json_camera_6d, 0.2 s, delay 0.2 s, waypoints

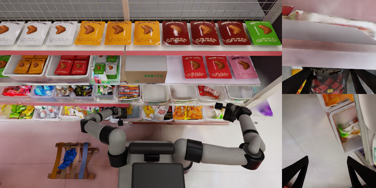R 590 144 1107, 5 37 93, 41 -86 32, 69. L -176 175 1422, 1 21 98, -99 10 -1, 65. Camera 1592, -1 -47 -88
{"right": {"position": [0.590, 0.144, 1.107], "rotation": [-0.911, -0.362, 0.196, 0.408, -0.856, 0.317], "gripper": 0.069}, "left": {"position": [-0.176, 0.175, 1.422], "rotation": [0.101, 0.972, -0.214, -0.995, 0.100, -0.013], "gripper": 0.065}}

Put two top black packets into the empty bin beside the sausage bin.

{"right": {"position": [0.590, 0.144, 1.107], "rotation": [-0.912, -0.361, 0.194, 0.407, -0.858, 0.315], "gripper": 0.070}, "left": {"position": [-0.173, 0.172, 1.421], "rotation": [0.095, 0.973, -0.211, -0.995, 0.094, -0.012], "gripper": 0.025}}
